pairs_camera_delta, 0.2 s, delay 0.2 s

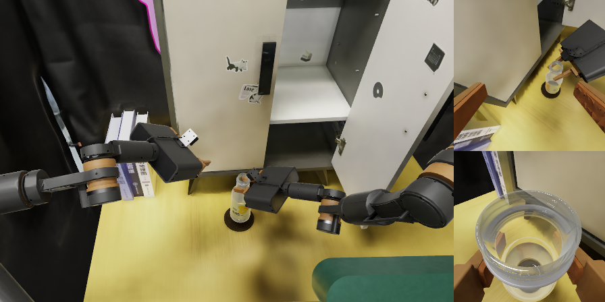R 44 97 934, -74 -2 68, 56 -58 59, 40. L -75 2 775, 51 0 86, 64 67 -38, 72. Camera 927, 1 -70 -72

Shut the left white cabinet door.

R: position x=-1 y=+9 z=+13 rotation rx=+0.1 ry=+0.0 rz=+0.0 grip=-6
